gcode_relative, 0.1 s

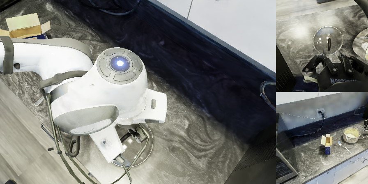R 678 -255 99, 3 1 -100, 21 98 1, 50. Camera 534 -402 722, 36 29 -89, 65 -76 1

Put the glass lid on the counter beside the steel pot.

G91 G1 X0.0 Y-0.1 Z13.4 A0.0 B0.0 C0.0 S50.0
